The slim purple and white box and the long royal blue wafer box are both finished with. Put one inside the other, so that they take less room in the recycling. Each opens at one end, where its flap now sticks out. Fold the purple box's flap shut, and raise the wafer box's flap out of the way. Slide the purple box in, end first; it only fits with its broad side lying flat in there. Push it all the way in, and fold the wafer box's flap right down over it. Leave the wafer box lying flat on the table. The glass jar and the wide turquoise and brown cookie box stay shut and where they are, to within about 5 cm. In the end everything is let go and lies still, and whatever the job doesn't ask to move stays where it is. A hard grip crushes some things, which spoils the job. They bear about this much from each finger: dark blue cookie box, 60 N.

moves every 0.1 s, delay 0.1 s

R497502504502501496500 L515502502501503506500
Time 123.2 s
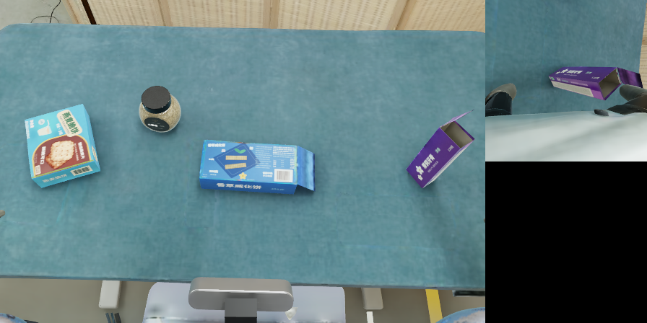C562 R608659325470579553494443582104e622599248 L399660327554570546490451586103e384591254

R494503507503502492500 L529504505502506512500
R493501507503502495500 L529503505501506508500
R494501507503502494500 L528504504501505509500
R493503508504502492500 L533505504501506513500
R493502507503501495500 L531504504501506507500
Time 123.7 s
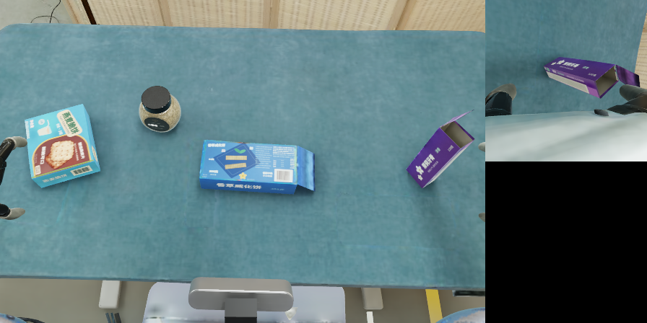C562 R607661328483580557489441580104e622602248 L410662329542580544508448585103e384594256

R493502507503501494494 L529503504501506508500
R493502509504502491494 L532505505502507513500
R492502507503502495500 L530503504501506508500
R492501507503502495500 L529504504501505508500
R493502508504502492500 L533505505501506512500
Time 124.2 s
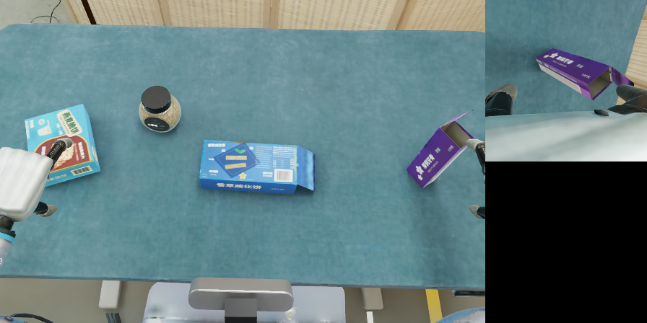C562 R604662332497579562483439577100e621609250 L426664331528586543529450582103e384600260

R493502507503501494500 L529504504501506508500
R494502507503501494500 L529503505501506508500
R493502509504502492500 L533504506502506512500
R493502507503502494500 L530503504501506508500
R493502507503502494500 L529504503500506508500
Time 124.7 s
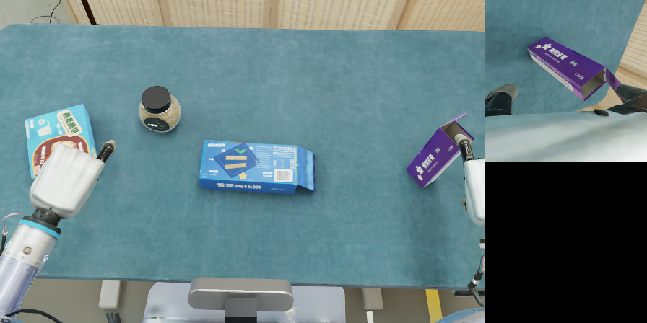C562 R601664335509575565477438575100e620615251 L440667333516589543546455577103e385606264

R493502508504502491500 L532504505501506513500
R493502507503501494500 L530503504501505508500
R494502507503501494494 L529503504501505508500
R494502509504502491494 L532505505501507512500
R493502507503501494500 L530503503500506507500
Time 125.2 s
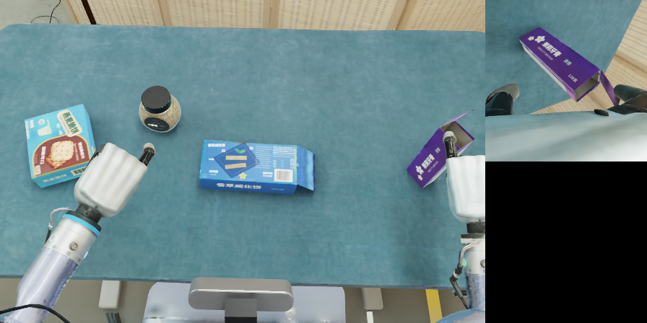C562 R598665339524569569470438572094e617623254 L455669336499590545563466569103e389616270

R493502507503501494500 L529504504501505508500
R494502508504503491500 L533505505502506512500
R492502507504502494500 L531504503500506508500
R493502507503501494500 L530504503500506508500
R494502508504502491500 L533506505501507512500
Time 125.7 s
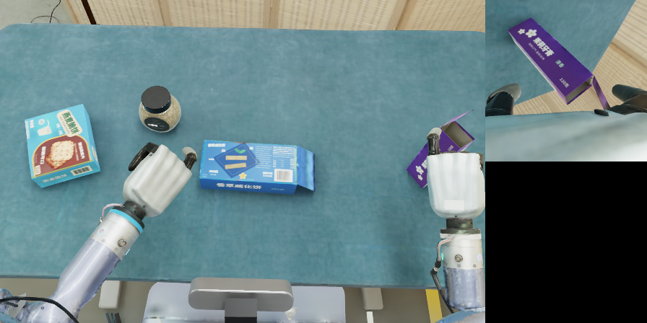C562 R596667342533562571465438571094e614629256 L467671337488587547574477563103e395624278

R493501507503501494500 L530505503501506508500
R492502507503501494495 L529505503501505509500
R494502508504502491495 L532507505501506513500
R493502507503501494500 L530505503500505508500
R496500503 L528506504501505509500
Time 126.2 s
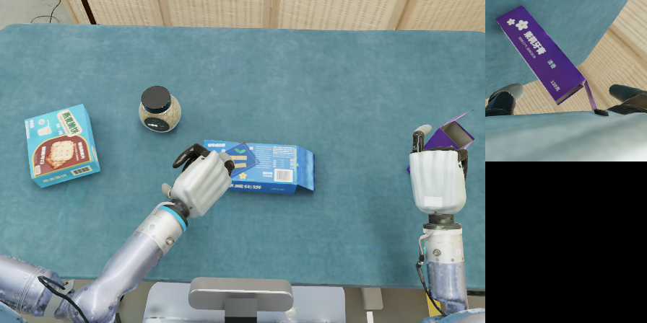C562 R593668346544553573459440569090e610635259 L482675339475582551584492554103e407632289

L531508505502506513500
L528506503501506509500
L528506504501505509495
L531508506502506513495
L529507503501506510500
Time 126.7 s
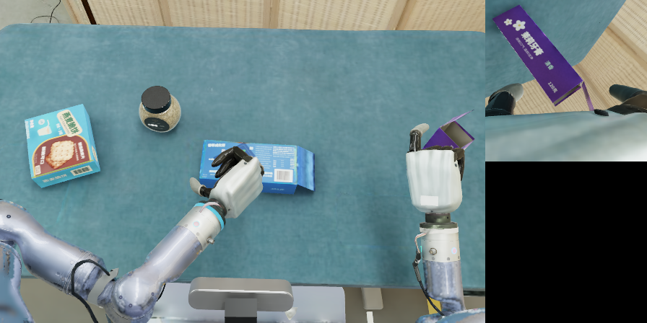C562 R593668346545552573458440568089e609636260 L496678342464574557589508546102e422635298

L528507503501505510500
L532509505501506512500
L529508503501505509500
L528508504501505510500
L531510504501506513500e541487514
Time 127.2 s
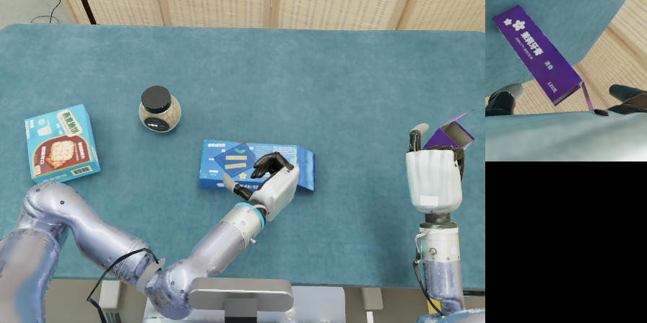C562 R593668346545552573458440568089e609636260 L511683344455564563589527537101e441635304

L528508503501506510500e537485513
L528508504502506511494
L532511505502506513494
L529509502501506510500
L528509502501506510500e536484502
